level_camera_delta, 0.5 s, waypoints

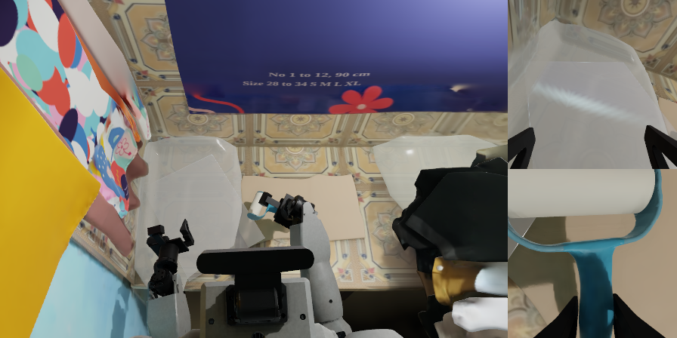R 97 1267 529, -24 92 32, 43 -19 88, 27. L -263 1196 453, -4 33 94, 95 -29 14, 89. Camera 1353, 0 87 49, 100 0 0

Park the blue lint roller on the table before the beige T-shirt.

R604518351511467488473 L500500500500500500499
